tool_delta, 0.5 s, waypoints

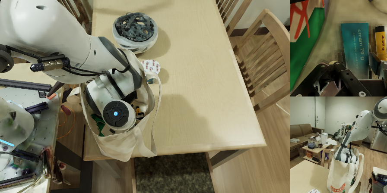R -78 831 331, 1 94 33, 99 -7 15, 50. Camera 852, -1 88 47, 100 1 0

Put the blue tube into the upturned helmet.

R501502498500500500456
